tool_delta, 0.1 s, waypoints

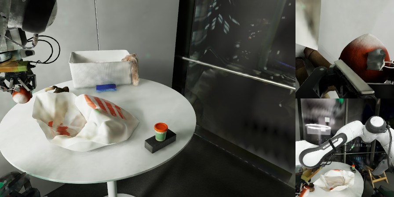R -537 415 791, 2 100 1, -97 2 -25, 61. Camera 516, 1 46 89, 100 -3 0

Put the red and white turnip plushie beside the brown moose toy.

R483504554499499496460
